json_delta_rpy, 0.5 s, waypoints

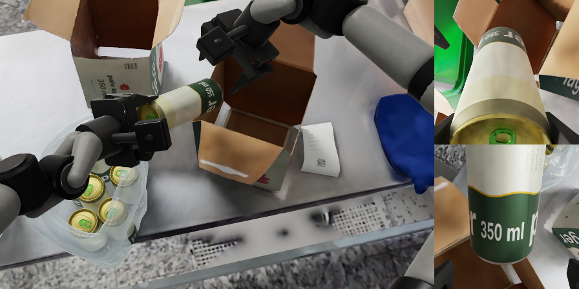R 483 -72 353, -10 53 -84, 86 47 19, 75. L 419 47 361, 46 -73 -50, -75 -2 -66, 56. Camera -8 40 1100, 43 -10 -90, -22 -98 0

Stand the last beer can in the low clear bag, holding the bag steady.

{"right": {"position": {"x": -9.0, "y": 63.0, "z": -21.3}, "rotation": {"roll": -8.1, "pitch": -1.3, "yaw": 20.2}, "grip": 0.62}, "left": {"position": {"x": -7.6, "y": 72.6, "z": 15.9}, "rotation": {"roll": 18.3, "pitch": 10.9, "yaw": 2.3}, "grip": 0.50}}
